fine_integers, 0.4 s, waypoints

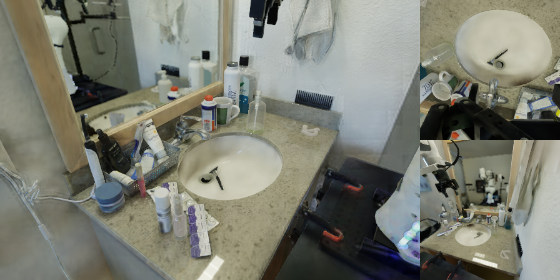R 401 40 436, 13 -18 -98, -17 96 -20, 88. Camera 119 578 507, 55 -66 -52, -77 -64 -1
40077,4050,43564,-2826,30043,-2879,8754

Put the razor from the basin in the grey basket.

41327,3708,39591,-2826,30043,-2879,7142
